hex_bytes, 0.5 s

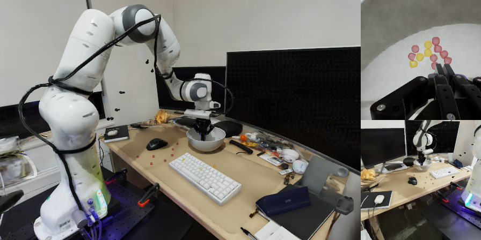R 110 443 919, 0 100 -4, -85 2 52, 8. Camera 503, -1 34 94, 100 4 0

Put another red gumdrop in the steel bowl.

7F97EC83C7FF804807FF1
